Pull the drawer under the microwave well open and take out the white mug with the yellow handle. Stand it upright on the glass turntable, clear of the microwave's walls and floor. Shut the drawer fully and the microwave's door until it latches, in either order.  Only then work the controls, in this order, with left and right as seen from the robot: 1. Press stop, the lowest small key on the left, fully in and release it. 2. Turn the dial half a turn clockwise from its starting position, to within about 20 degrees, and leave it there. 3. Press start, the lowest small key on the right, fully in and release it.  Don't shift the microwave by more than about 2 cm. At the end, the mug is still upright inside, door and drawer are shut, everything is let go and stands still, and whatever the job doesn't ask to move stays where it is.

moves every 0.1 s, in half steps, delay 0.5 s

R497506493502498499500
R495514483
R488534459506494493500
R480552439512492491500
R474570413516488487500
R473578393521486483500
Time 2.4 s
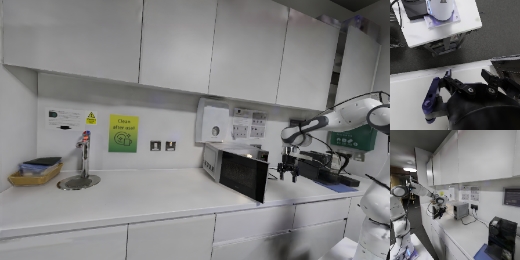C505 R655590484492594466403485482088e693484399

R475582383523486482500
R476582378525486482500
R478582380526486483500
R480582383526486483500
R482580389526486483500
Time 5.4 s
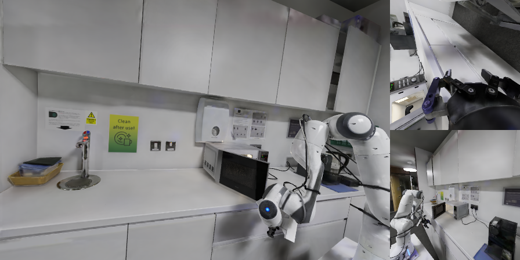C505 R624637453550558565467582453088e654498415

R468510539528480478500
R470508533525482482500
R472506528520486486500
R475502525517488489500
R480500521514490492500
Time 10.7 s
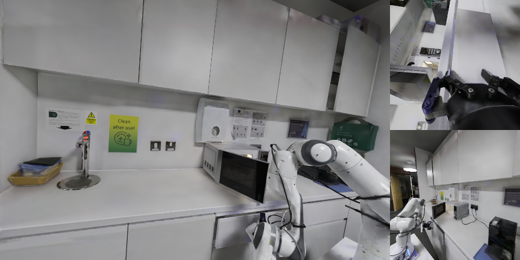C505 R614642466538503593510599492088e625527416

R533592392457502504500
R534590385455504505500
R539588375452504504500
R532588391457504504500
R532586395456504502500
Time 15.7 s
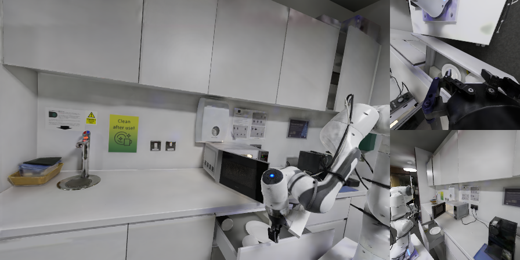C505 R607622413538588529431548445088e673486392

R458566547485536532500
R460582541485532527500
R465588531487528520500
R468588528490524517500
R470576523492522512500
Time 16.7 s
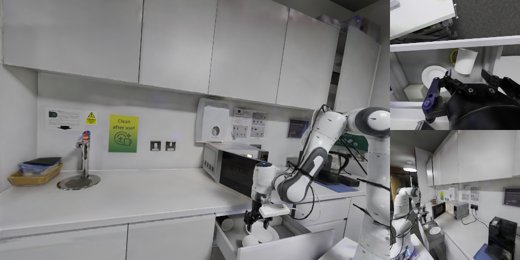C505 R591637431504600502403505475088e668490408

R490500502501508504500
R492498501501508504500
R494498502501508504500
R496498501501508504500
R498500501501506502500
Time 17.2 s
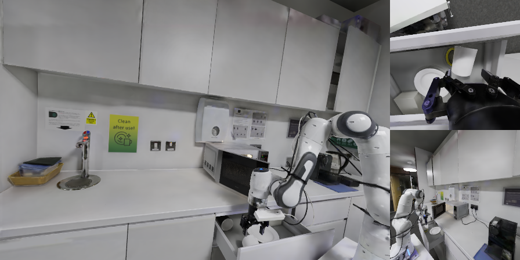C505 R588644433501600499402501479088e662494417

hold
hold
hold
hold
hold
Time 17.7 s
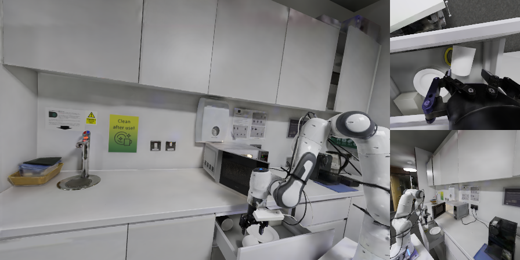C505 R587644434500600499402500481088e662494417

R509524494500512500500
R518548491500526500500
R517568483500522500500
R513574478500514500500
R506568478498506501500
R500548485
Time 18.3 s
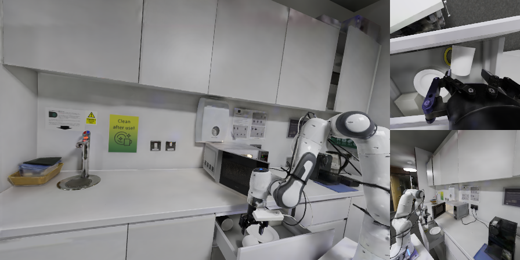C505 R587644434500600499401500483088e661495418

R498536490
R494528496
R493524498
R491524499
R491522499
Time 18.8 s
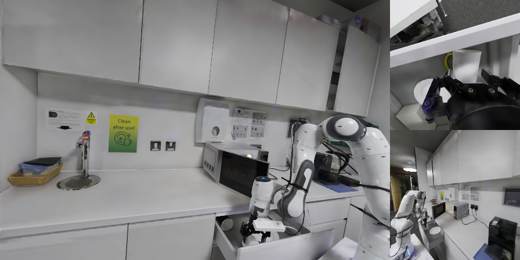C505 R589655431499600500400499493088e656499420

R493522498
R495524498
R497524497
R499520498
R498514501
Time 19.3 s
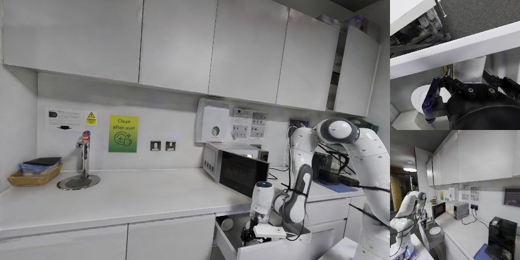C505 R590660429499600499400499493088e652502422

R493506505
R491502506
R491500506
R493500503
R496502501
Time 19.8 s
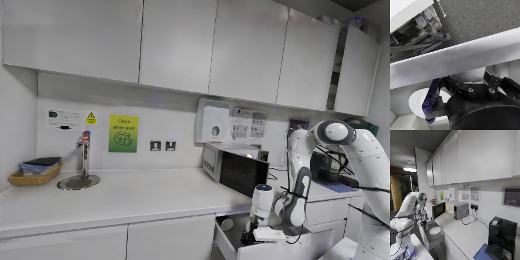C505 R590663428499600499400499493088e649504422

hold
hold
hold
hold
hold
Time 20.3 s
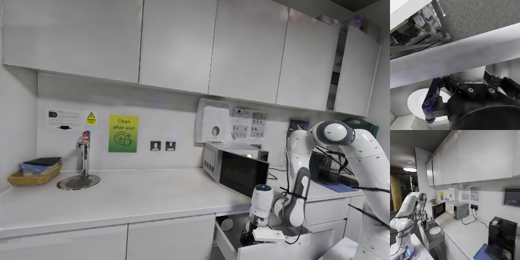C505 R589664429499600499400499493088e648504422

hold
R503500501501500497460
R503500501501500497460
R503498501501500497460
R503498501500500500460
R503498501500500500460
R503498501500500500460
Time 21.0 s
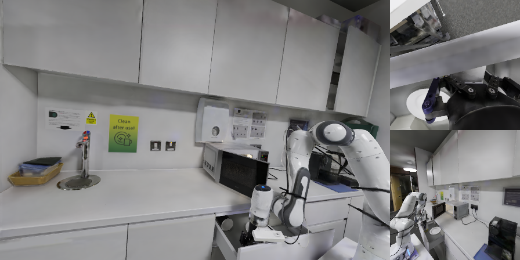C505 R589664429499600499400499493087e648505422

hold
hold
hold
hold
R501494502
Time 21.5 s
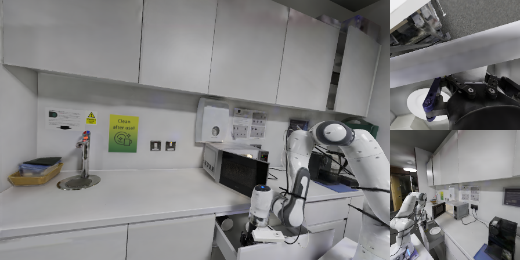C505 R589664429500600500400500493083e648504422

R501490504
R501474508
R501458513
R499432520
R496406523
R500390526
R503384525
R510400520
R516418513
R517444504
R516466498
R513478495
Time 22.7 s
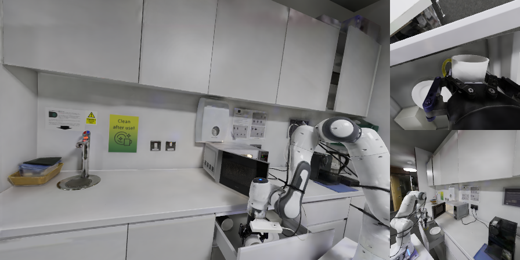C505 R587655433500600499400500495083e654500421

R511484496
R509486496
R507484497
R506484498
R504488500
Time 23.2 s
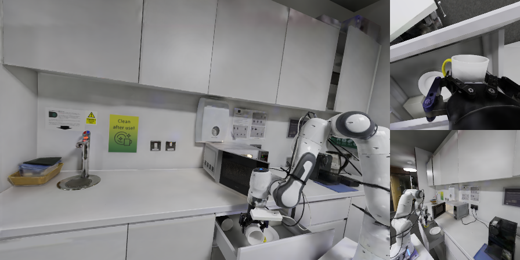C505 R587644435500600500400500495083e662494416

R502492499
hold
hold
hold
hold
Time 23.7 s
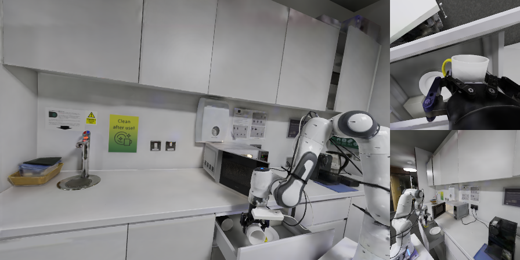C505 R588643435500600499400500494083e663493416

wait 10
R496500501
R497500503
R497500503
hold
hold
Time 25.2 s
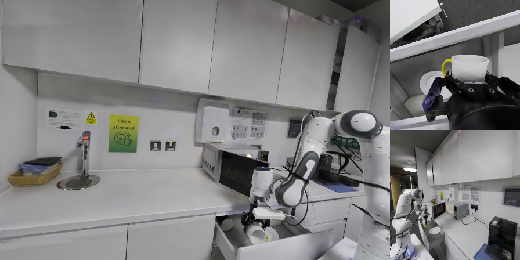C505 R589642434500600500400500493083e664493414

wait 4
R505490496500502500490
R509480494499502503490
R525454488498506505490
R540426482498506507490
R565394479500508511490
R586372477503510512490
R602366486505512513490
R611366497506514515490
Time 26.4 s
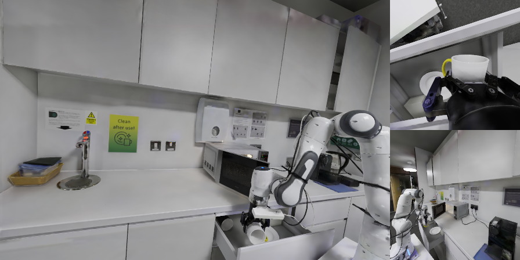C505 R588642434499600498400499495083e665492413

R617376514505520519490
R619388528501524523490
R625404549497528529490
R626420564494532533490
R626432575491534536490
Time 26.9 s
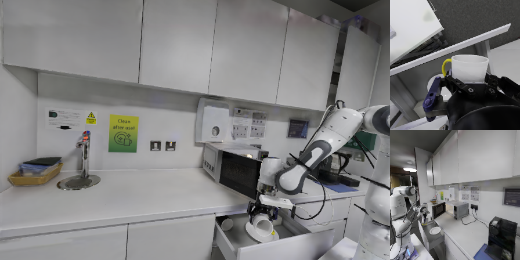C505 R595626430491599491400491504083e677486396

R625442582489536537490
R623446587489538539490
R620448590488538539490
R618450591488538539490e514518460
R615450590486538540490e500508478
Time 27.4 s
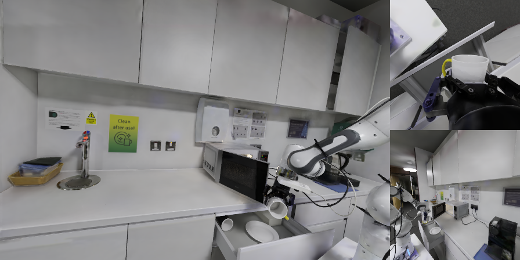C505 R613608439474596490405477521083e699486372

R610452592485540538490
R600450596485540538490
R581452597485540538490
R569458598482538537490
R545470596480538536490
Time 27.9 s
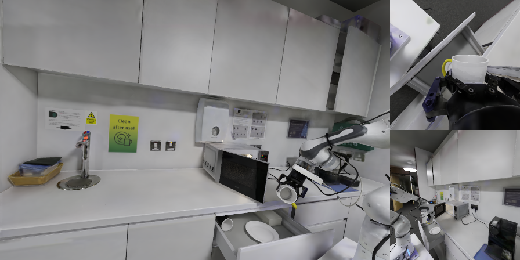C505 R635599456450586491421459545083e709490364

R527478595480536536490
R500490592480536536490
R481496589480536536490
R458504583477536535490
R444508580477536535490
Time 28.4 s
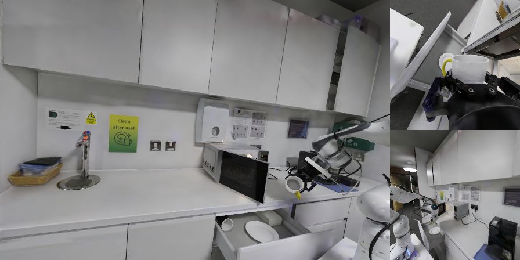C505 R651590472429570500447447566083e709489367

R437510579479536534490
R435512580479538534490
R435514580478538532490
R437516579478538532490
R437518579478538532490
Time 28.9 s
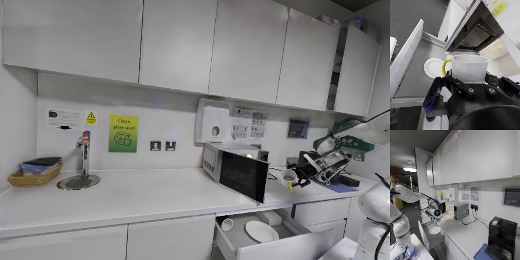C505 R649586487415551512479445581083e707486381

R436518577479538534490
R435518575479538534490
R432520574478536532490
R432520572478536532490
R430520573478536532490
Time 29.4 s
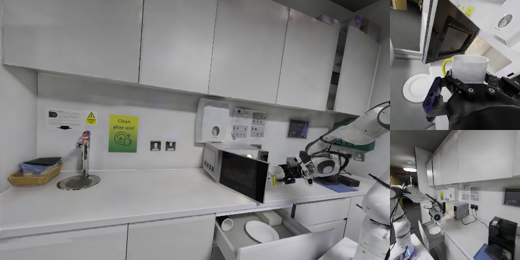C505 R636585501409531528512454588083e701484395

R429520571479536534490
R429522571479536534490
R435524564479532530490
R441524558479530528490
R453522549481524523490
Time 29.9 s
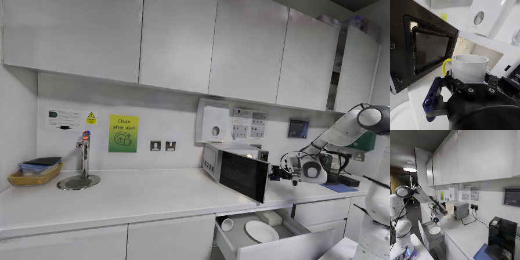C505 R623584514413514548543470585083e692485407

R462520539483520522490
R474518527485514517490
R483518517485508512490
R490518508488504507490
R496516501490502506490
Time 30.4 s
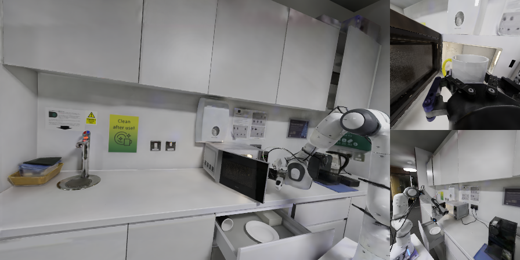C505 R611585526425501566565488575083e681488416

R497516499489502504490
R498516494489500504490
R498516494491500504490
R497516493491500504490
R498516494492500501490
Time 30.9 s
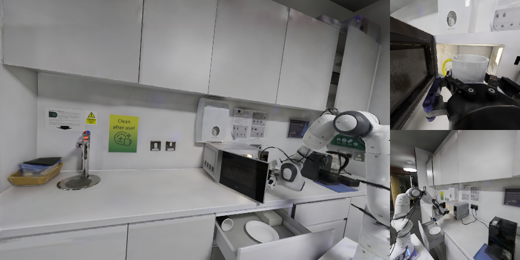C505 R606585531430498571571495570083e676490420

R498512494494500500490
R500508496
R501504497
hold
hold
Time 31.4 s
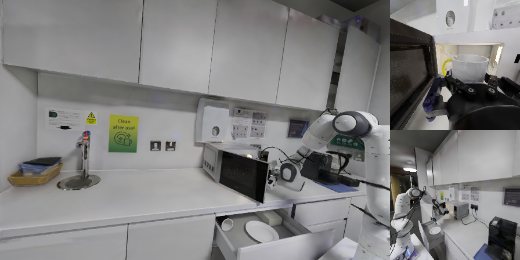C505 R606586532430498572572498570083e676491420

hold
R502496499
R502494499
R500494500
R496494506
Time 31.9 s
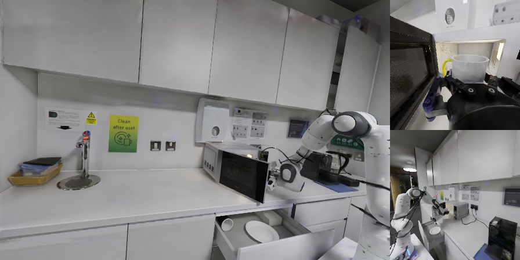C505 R606588531430500572572500570083e675491421

R492494512
R478496530
R464500544
R448506566
R437514579
R428522591
R426526596
R425528599
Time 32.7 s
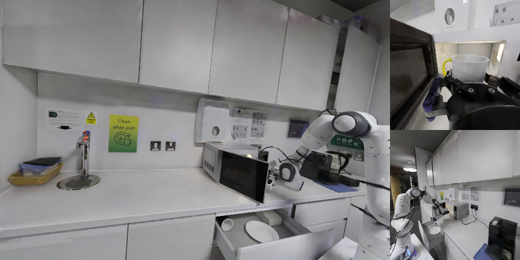C505 R605586533431500572572500569083e675491421

R425528599
R428528595
R433528591e461564569
R442528581e470560566
R453528572
